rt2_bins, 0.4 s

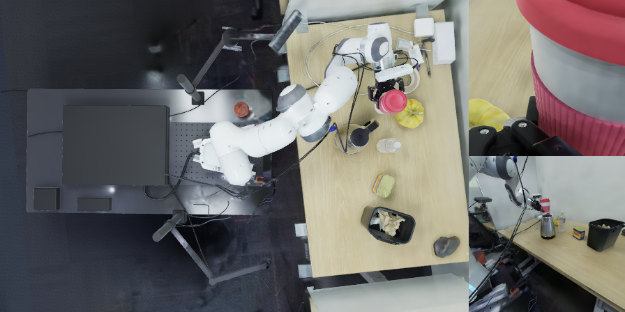R 650 205 189, 26 -87 -41, -96 -29 0, 79. Camera 54 -12 1997, -2 0 -100, 100 1 -2

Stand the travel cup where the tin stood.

0 132 133 82 127 127 125 143
